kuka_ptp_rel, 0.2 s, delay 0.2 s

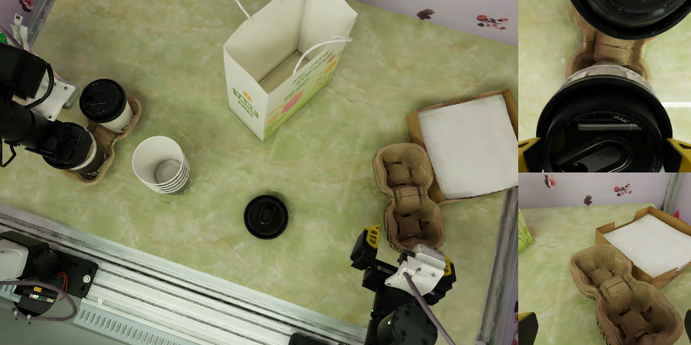R joints -4 19 21 -23 0 0, 240 -320 185, 93 -6 -35, -7 -100 0, 92. L joints -1 74 65 -74 0 1, 228 302 150, 12 0 -99, -2 -100 0, 73. Camera 116 -116 888, 22 8 -97, 31 -95 -1

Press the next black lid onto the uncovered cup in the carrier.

R: GRIP(93.0)
L: PTP_REL {A1 -0.01, A2 -0.27, A3 -1.65, A4 1.29, A5 -0.04, A6 -0.01}
L: GRIP(71.6)
